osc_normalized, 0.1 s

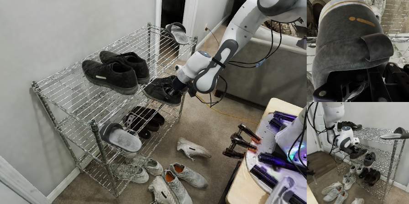R 619 -9 -69, 39 27 -88, -22 96 20, 12. Camera 205 672 659, 43 -58 -69, -79 -62 2

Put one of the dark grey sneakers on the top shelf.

[-0.106, -0.028, 0.067, -0.002, 0.007, 0.048, 0.99]
